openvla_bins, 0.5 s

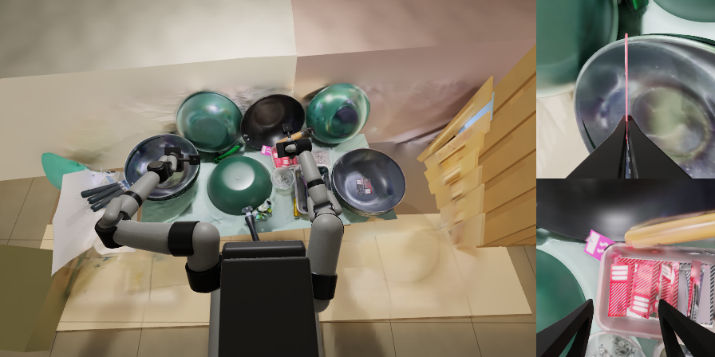R 75 -136 1405, -24 -5 97, 96 -18 22, 57. L -378 -86 1294, 3 -12 99, 1 99 12, 1. Camera 1313, 1 -46 -89

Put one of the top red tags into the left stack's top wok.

139 138 170 136 155 139 165 88 138 148 111 103 92 0
